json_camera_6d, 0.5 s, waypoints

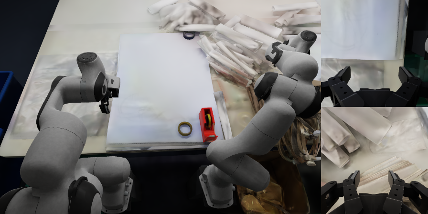R 775 -267 1167, 23 21 95, 94 21 -27, 52. L -264 -14 925, -1 50 87, 3 87 -50, 85. Camera 1096, -1 -50 -87
{"right": {"position": [0.775, -0.267, 1.167], "rotation": [0.258, -0.954, 0.152, 0.938, 0.210, -0.274], "gripper": 0.052}, "left": {"position": [-0.264, -0.014, 0.925], "rotation": [1.000, -0.018, 0.023, 0.027, 0.866, -0.499], "gripper": 0.085}}

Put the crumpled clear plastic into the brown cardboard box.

{"right": {"position": [0.819, -0.243, 1.360], "rotation": [0.256, -0.956, 0.142, 0.942, 0.213, -0.260], "gripper": 0.052}, "left": {"position": [-0.264, -0.014, 0.925], "rotation": [1.000, -0.018, 0.023, 0.027, 0.867, -0.498], "gripper": 0.085}}
